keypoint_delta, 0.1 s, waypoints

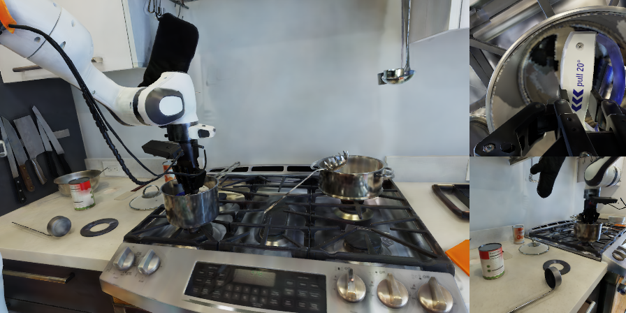R -154 309 768, 0 100 0, -71 0 70, 25. Camera 426, -2 25 97, 100 9 0

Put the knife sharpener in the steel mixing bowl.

R499423502481500515517500479
